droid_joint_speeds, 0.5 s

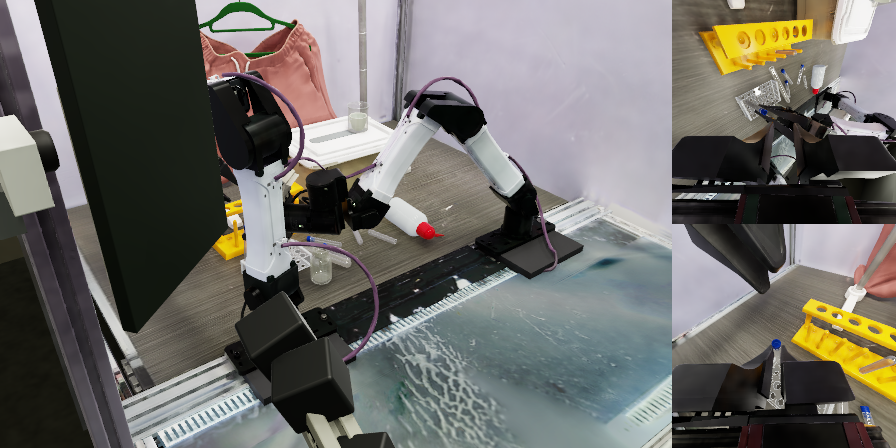R joints 75 130 75 48 36 7, 233 244 103, 76 64 -11, 64 -77 -5, 11. L joints 17 91 78 -79 47 18, 262 266 196, 19 -70 -69, -8 -71 70, 32. Camera -684 659 723, 71 -48 -52, -57 -82 0

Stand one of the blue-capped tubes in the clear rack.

[0.01, -0.05, -0.01, -0.02, 0.00, -0.01, 1.00, 0.00, 0.00, 0.00, 0.00, 0.00, 0.00, 0.63]
